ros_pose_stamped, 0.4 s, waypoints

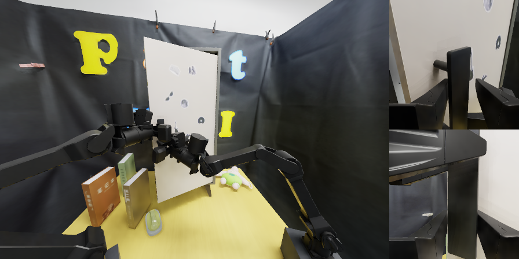R 243 198 490, 61 75 26, 77 -64 2, 28. L 241 193 552, 88 -47 -2, -47 -88 -1, 30. Camera -264 93 656, 97 -9 -22, -10 -100 0
right_pose: {position: {x: 0.2431, y: 0.1976, z: 0.4895}, orientation: {x: -0.548, y: -0.267, z: -0.721, w: 0.331}}
right_gripper: {position: 0.0275}
left_pose: {position: {x: 0.2406, y: 0.1927, z: 0.5521}, orientation: {x: 0.692, y: -0.175, z: 0.680, w: 0.166}}
left_gripper: {position: 0.0296}

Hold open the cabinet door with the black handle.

right_pose: {position: {x: 0.2434, y: 0.1974, z: 0.4895}, orientation: {x: -0.548, y: -0.266, z: -0.721, w: 0.331}}
right_gripper: {position: 0.0239}
left_pose: {position: {x: 0.2363, y: 0.1953, z: 0.5534}, orientation: {x: 0.691, y: -0.177, z: 0.680, w: 0.169}}
left_gripper: {position: 0.0312}
